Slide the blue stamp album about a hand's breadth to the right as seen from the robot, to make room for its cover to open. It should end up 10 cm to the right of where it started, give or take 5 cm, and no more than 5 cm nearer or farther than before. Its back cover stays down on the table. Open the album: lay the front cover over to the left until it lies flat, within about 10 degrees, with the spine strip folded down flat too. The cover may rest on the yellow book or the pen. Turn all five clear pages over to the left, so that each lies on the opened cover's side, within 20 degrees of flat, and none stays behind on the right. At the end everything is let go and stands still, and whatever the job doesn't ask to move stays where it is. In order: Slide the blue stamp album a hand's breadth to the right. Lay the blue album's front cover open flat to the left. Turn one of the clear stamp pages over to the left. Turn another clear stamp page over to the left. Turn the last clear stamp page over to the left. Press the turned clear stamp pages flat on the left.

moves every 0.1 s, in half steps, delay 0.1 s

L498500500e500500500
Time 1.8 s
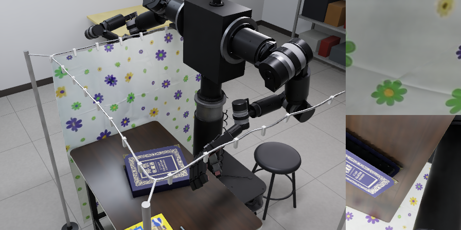C534 R439755768500600502597501475117e434700827 L550768532453582466498537593122e645733631

L490504499500504500500e498502496
L480506498500508498500e494506494
L472508496500510498500e489508491
L462512497502514498500e487512489
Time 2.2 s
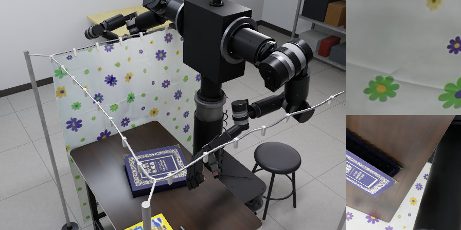C534 R439755768500600502597501475117e434700827 L546769532452582469502537593122e644733630

L456516497502518496500e485514485
L452520498504520496500e481516483
L446524498504522494500e478518480
L444526500504524494500e474520478
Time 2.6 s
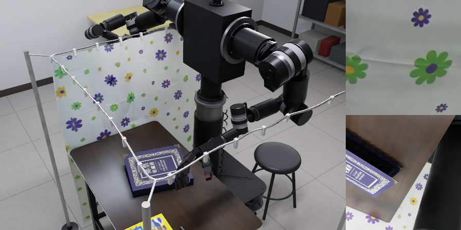C534 R439755768500600502597501475117e434700827 L536773532451584478517534592122e641736627

L444532502506526494500e472520476
L446536504507526491500e470520472
L448540506507528487500e468520470
L452544508509528485500e466520468
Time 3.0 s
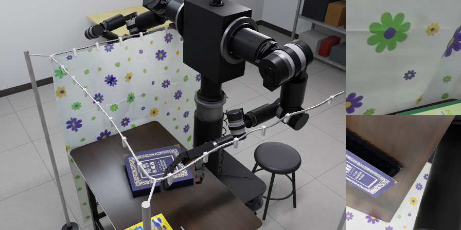C534 R439755768500600502597501475117e434700827 L524780534453588492537528588122e634741622

L461546509511528485500e464518469
L467548511513528485500e461518467
L475550514515526483500e461516465
L483550515515526481500e459516465
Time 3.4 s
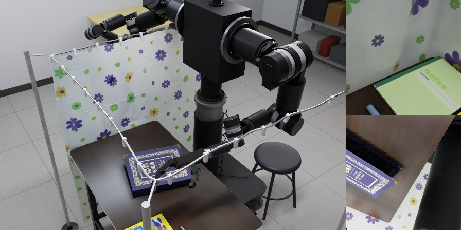C534 R439755768500600502597501475117e434700827 L515791537464593511559514580122e627744615

L491550519519526481500e459514463
L501548518519526481500e457512461
L509542517518524479500e457510463
L517538519520522476500e457508461
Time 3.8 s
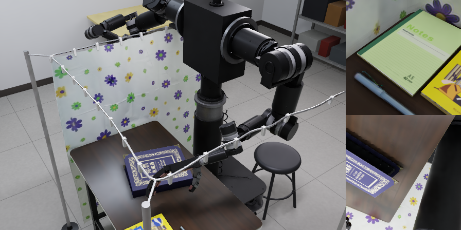C534 R439755768500600502597501475117e434700827 L515802542483594530574493567122e618747607

L523532518520522476500e459506461
L530526520520520478500e459504463
L536520519520518478500e461502467
L542514519522516478500e463500465
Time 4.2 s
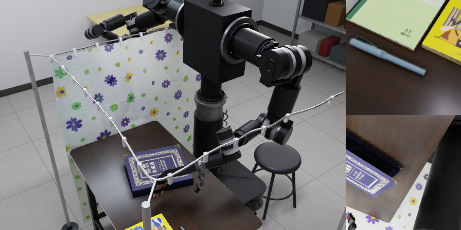C534 R439755768500600502597501475117e434700827 L521809548506589546581469550122e609748599

L541508517520516478500e463500467
L543502517518516479500e466498468
L543496515519514481500e468498470
L541492515517512483500e472496474
